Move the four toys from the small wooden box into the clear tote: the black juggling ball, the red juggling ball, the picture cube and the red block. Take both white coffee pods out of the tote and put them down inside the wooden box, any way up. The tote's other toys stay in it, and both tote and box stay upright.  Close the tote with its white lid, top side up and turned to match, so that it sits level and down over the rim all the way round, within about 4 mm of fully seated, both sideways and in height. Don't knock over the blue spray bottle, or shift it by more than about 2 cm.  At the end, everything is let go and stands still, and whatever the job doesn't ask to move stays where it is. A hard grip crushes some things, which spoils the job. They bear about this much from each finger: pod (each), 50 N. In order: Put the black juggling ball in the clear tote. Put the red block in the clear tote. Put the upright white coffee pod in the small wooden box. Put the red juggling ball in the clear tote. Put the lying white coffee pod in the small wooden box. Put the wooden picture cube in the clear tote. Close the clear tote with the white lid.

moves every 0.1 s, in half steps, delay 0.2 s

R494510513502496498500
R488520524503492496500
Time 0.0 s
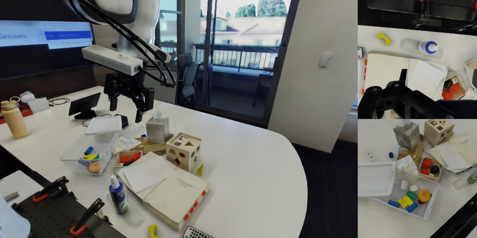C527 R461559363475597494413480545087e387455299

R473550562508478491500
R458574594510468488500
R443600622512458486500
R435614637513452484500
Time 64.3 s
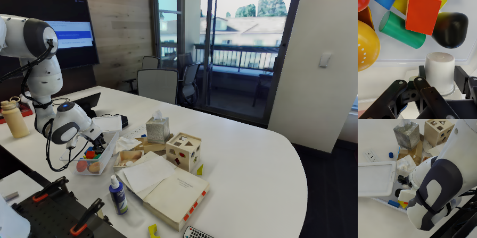C527 R393652459513590541480462590044e384505387

R518358418490486498490
R538392431481462493490
R554422442474440488490
R564446458470424485490
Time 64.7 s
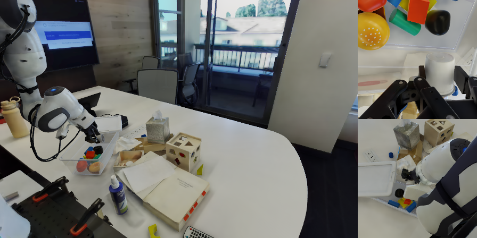C527 R392631450512591541478463590044e382484375

R568462467470418483490
R575474476470414483490
R578484481470412483490
R581488487468412483490
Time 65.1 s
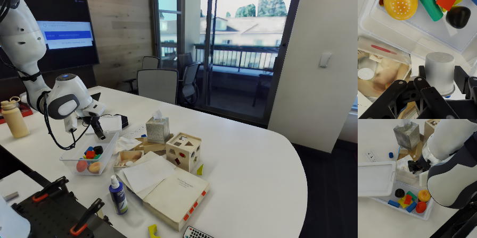C527 R402624445507595530446478582044e385475366

R586490496470412485490
R585496502470412485490
R580502505470410485490
R574514506470410485490
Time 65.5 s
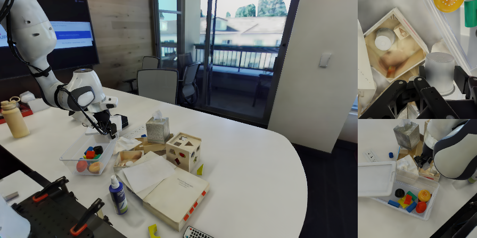C527 R414623442506598517416496554044e388473364

R569528510470410485490
R567560513477432490490
R568588515485456493490
R558602518492474499490
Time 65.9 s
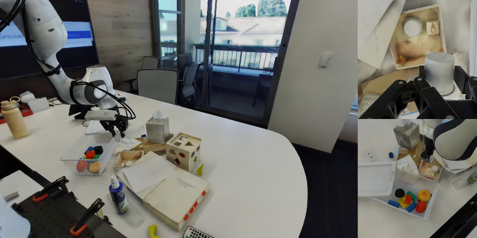C527 R425623441510599505402509516044e392474366

R543608519496484499490
R524588524502488502490
R512566526504490503490
R504540527504490503490
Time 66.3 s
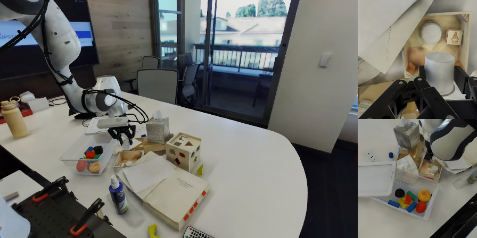C527 R433635439512599499401512504044e396482373

R502520527506492503490
R502508527506492503490
R500504522506492503490
R501504520506492503490
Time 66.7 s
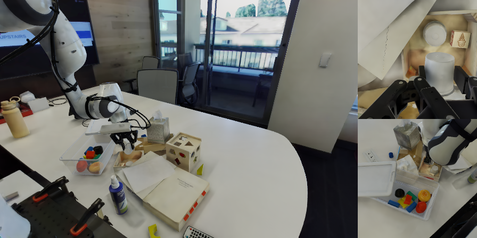C527 R434641440512599499401512503044e397487377

R499506518504492503490
R502506514504494503490
R502506511
R501506506
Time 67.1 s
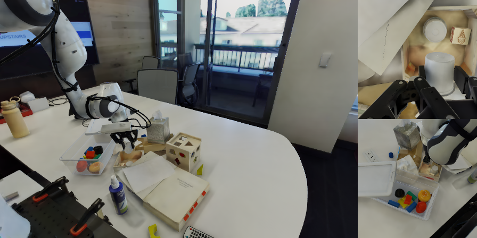C527 R433641442512599501401512501044e398487377

R500504502
hold
hold
hold
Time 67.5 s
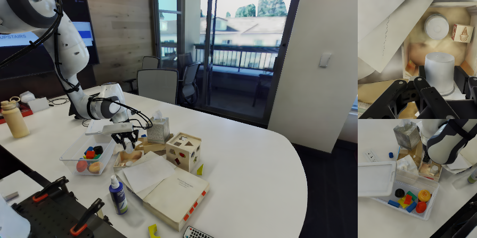C527 R434642443511599502401511499044e399488377

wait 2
R504512501
R508526501
R510546502
R513562504
R512554504
R509554506
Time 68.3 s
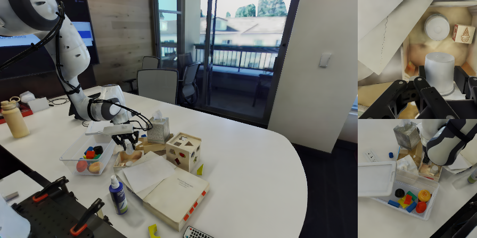C527 R434644443511599502401511500044e399490378

R507548507
R507542507
R505534507
R505528505
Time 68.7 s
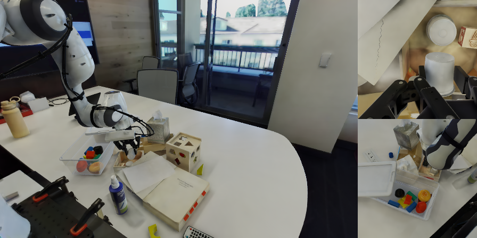C527 R435653443511599501401511500044e401496382

R505524505
R505522505
R505522505
R503520505
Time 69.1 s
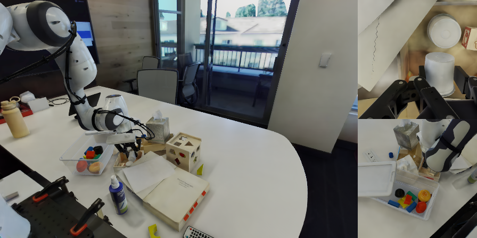C527 R436657443511599501401511500044e401500383

R504520503
R504520503
R504514503
R504510503
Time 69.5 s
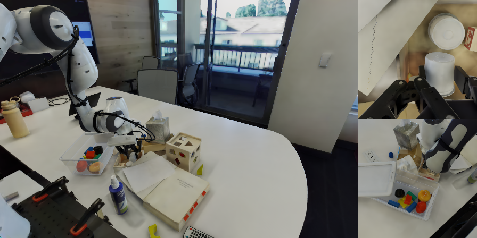C527 R436659443511599501401511500044e402502384

R501506504
R502502502
hold
hold
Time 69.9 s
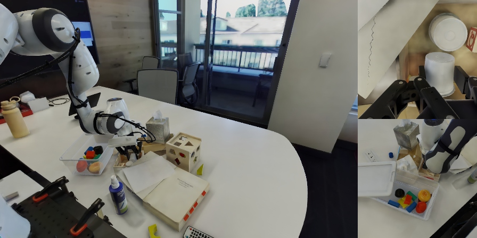C527 R436661443511599501401511500044e402503385

hold
hold
hold
R498500502500500500514
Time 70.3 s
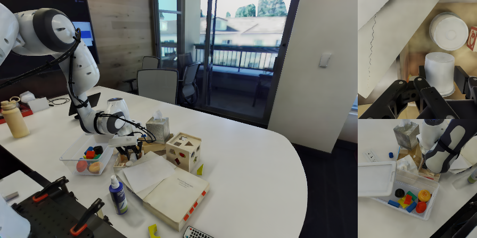C527 R437661443511599502401511500044e403503385

R498500502500500500509
R500500500500500500509
R500500500
R498482500
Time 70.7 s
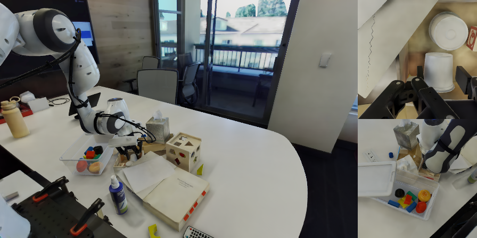C527 R436661443511599502401511500049e403503385

R496464499
R489432494
R482404487
R476410476495526503492
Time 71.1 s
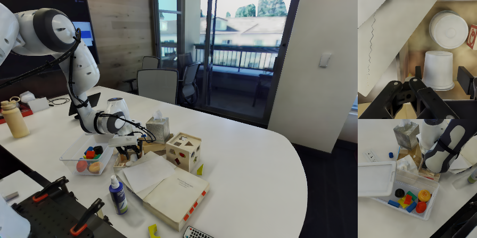C527 R436660444511599502401511500054e403503385

R472426463493552507492
R470448459490576509494
R473466457489588506500
R474476459489594506500
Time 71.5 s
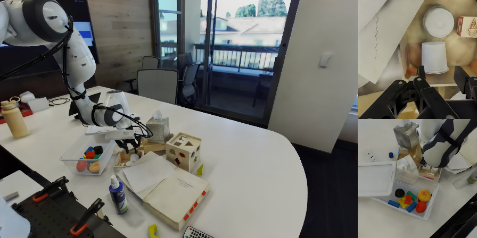C527 R435652445509600503401509508045e402496382

R476480462489596506500
R476480464489598506500
R477478466489598506500
R479478470490598509500
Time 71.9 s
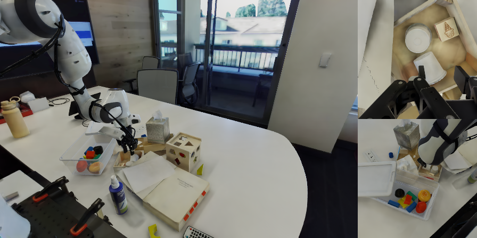C527 R432650441503600496416505555045e398494381

R478478472490598509500
R478478474490598509500
R478478476488598508500
R479480478488590508500
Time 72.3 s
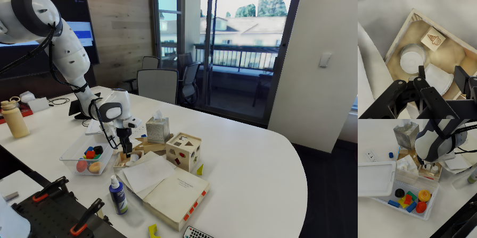C527 R430650439497600494446503584045e396494381

R479480480490584509500
R479484480491558505500
R478486476493536503500
R480486476494520501500
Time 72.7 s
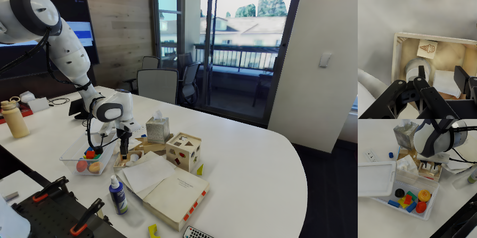C527 R428650437490599495487504599045e396494381

R482486477494512501500
R483484479494510501500
R487482482494508501500
R487482482494508501500
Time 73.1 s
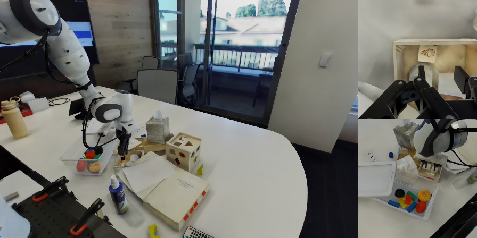C527 R427651436488599495500505600045e395494381

R487482482494506501500
R488482484496506501500
R492484488
R497488491
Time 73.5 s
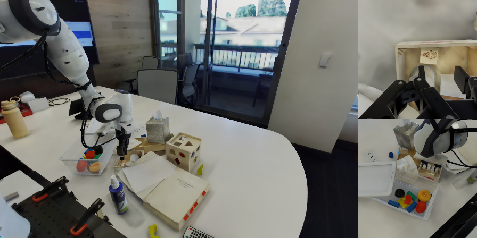C527 R426650435488599494502506600045e395493381

R501494494
hold
hold
R502504502
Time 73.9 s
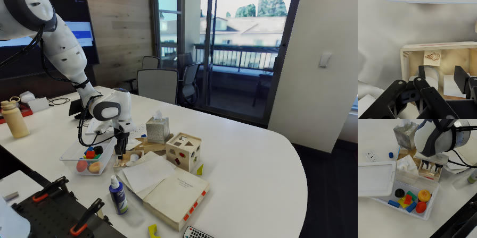C527 R425648434487599493504507600045e394491380

R501504504
R501504504
R501504504
R501504504
R501504504
R501504504
R501504504
R501504504
R501504504
R502504502
R502504502
R500504500
R500504500
R500504500
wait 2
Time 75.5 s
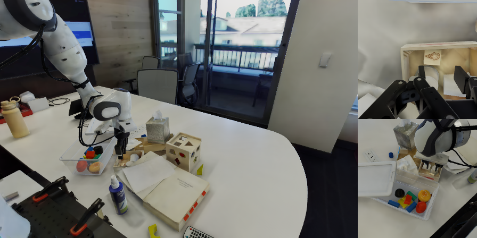C527 R425648434487599493503507600045e394491380

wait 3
R500512500
R498522498
R496536497
R498544498500498498500
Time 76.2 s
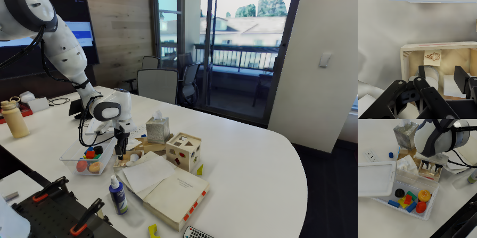C527 R425649433487599493503508600045e394492380

R500548500
R500548502
R501536504
R501532506
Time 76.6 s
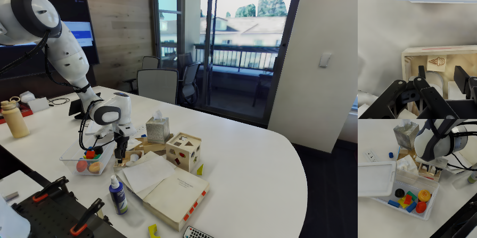C527 R424654432487599491503509600045e395495382

R503526507
R503524507
R503520507
R503520505
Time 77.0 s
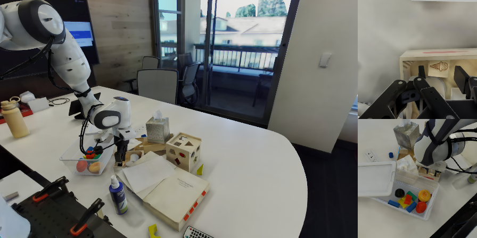C527 R424659432487599491502510600045e395499384

R501520504
R501520504
R501518504
R503516507
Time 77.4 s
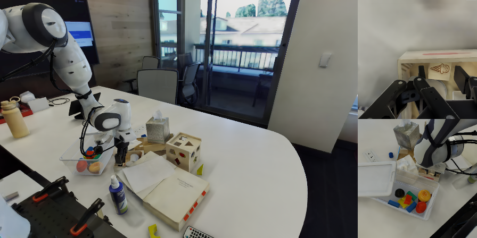C527 R423661432487599491502510600045e396501385

R503510507
R503506507
R503504505
R503502505
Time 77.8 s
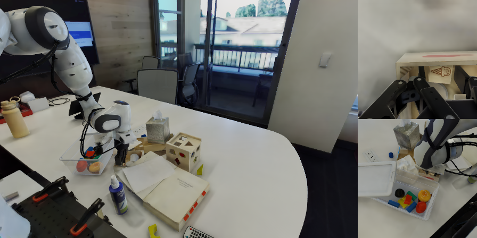C527 R423663432487599491503510599045e396502386

R503502505
R504502503
hold
hold
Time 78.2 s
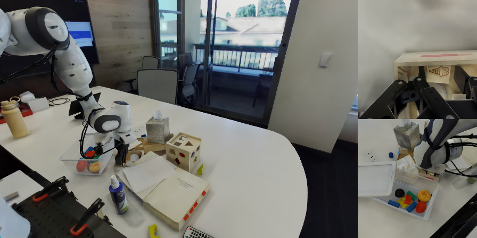C527 R423664433488599492503508600045e396503386

hold
hold
hold
R498498498500500500460
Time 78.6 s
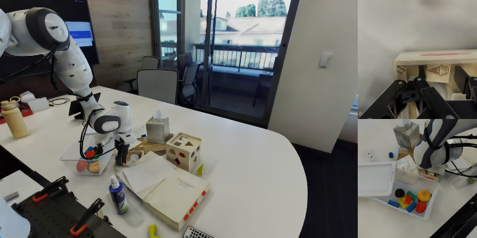C527 R424664433488599493503507600045e396503386

R498500498500500500460
R498498498500500500460
R500498498500500500466
R500498498500500500470
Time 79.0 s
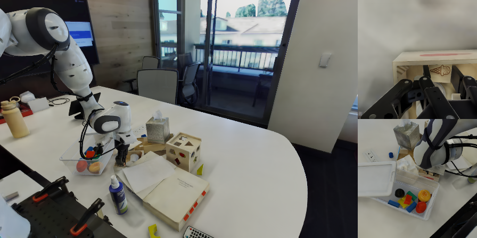C527 R424664433488599493502507600034e396503386

R500500498500500500470
R504484499500500500470
R506468499
R514438502
R520408501
R520380499
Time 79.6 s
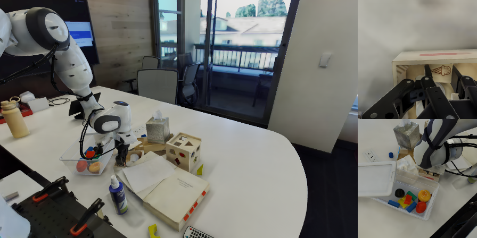C527 R424664433488599493502507600030e396503386

R515364494
R505340493
R499326492494500501490
R455340503495502495490
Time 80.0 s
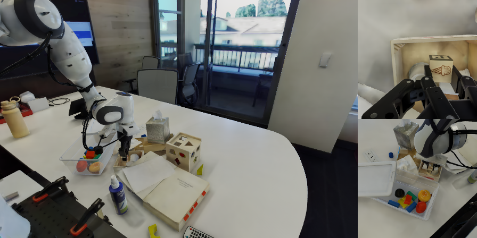C527 R428653436488599496503505600030e396495382

R413360514497502491490
R367408520498502486490
R340448524499502482490
R335482527500502478490
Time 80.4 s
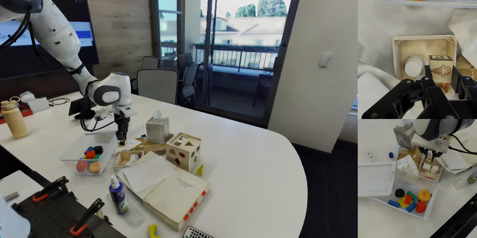C527 R425630441490599498501503600030e390481373

R344502533502504476490
R386548526502504478490
R427592522501504482490
R478630512500504486490
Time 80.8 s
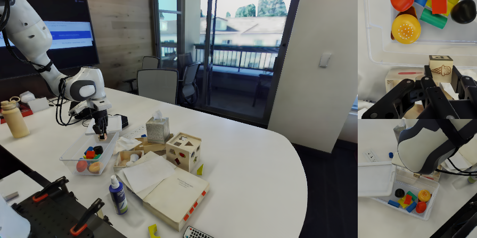C527 R401626446496600499500501600030e378478369

R506650511500506490490
R516642515499506494490
R515624519498506498490
R511600522
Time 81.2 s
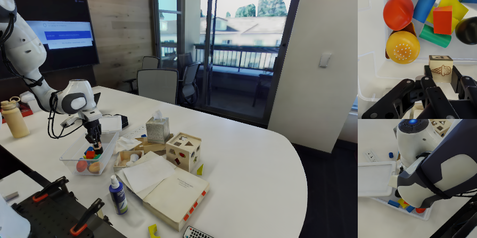C527 R391642446503600500500500600030e371488376

R504582525
R500560524
R498544522
R497528520
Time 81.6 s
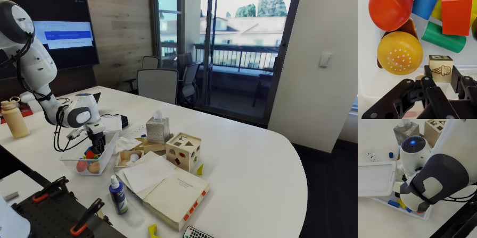C527 R393657446504600499502501600030e372499384

R497514518
R497506516
R498502514
R498502512
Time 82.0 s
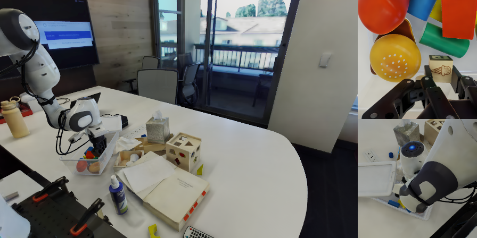C527 R393662447504600499503501600030e372503386

R498502512
R498504510
R499504506
R498504502
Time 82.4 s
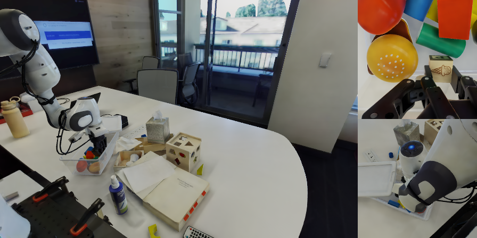C527 R393661448504600500502500600030e372504386

hold
hold
hold
hold
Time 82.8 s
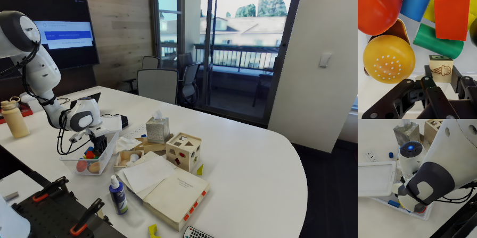C527 R393662449504600500502500600030e372504386

hold
hold
hold
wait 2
R500498500500500500516
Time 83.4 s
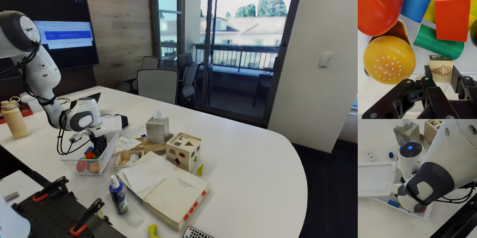C527 R393662449503600499502500600030e372504386

R500496500500500500516
R502496500500500500516
R500496498500500500510
R500480498
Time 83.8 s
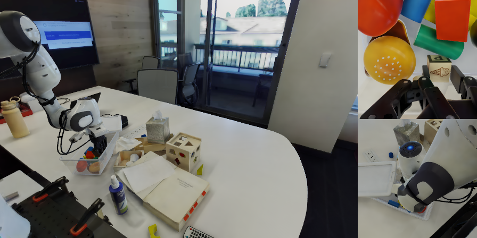C527 R393662449503600499502500600040e372504386

R500464498
R498424498
R497386495
R495348491
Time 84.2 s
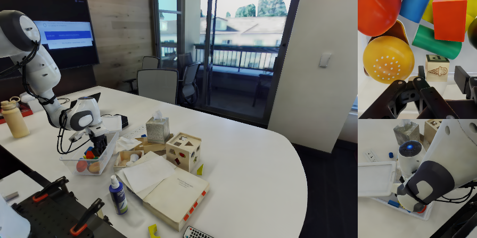C527 R393662449503600500502500600046e372504386

R490324484
R478328488
R468340497498498498500
R465384502496474499500
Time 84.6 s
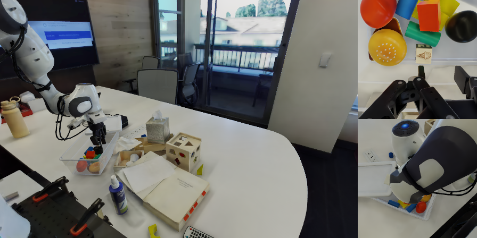C527 R393643453502600501502499600046e371492379

R466422507494450499500
R472458512494430501500
R474476524494420501500
R469488539493416503500
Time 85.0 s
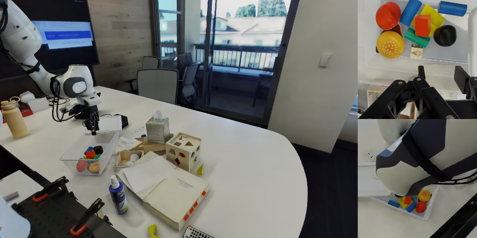C527 R387624456500600500486500599046e371481371

R467490549493414505500
R466498559493412505500
R464506567493412505500
R464516571495412503500
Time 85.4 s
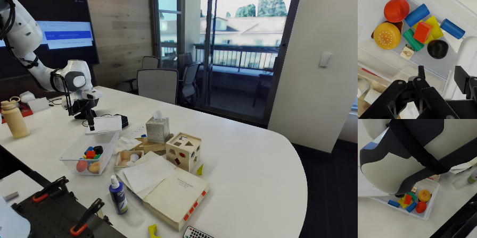C527 R381620460497600496447502585046e373481371

R463520573495412503500
R463524573495412503500
R463522575493412503500
R465522573493412503500
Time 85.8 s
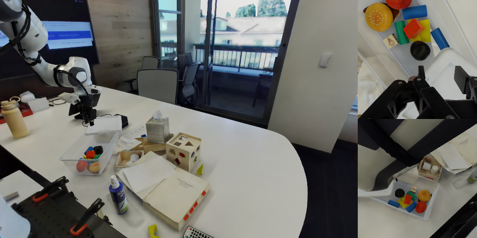C527 R375619467495600493418500558046e376484375

R468522572495412503500
R473524566495412503500
R475524563495412503500
R478526561496428501500
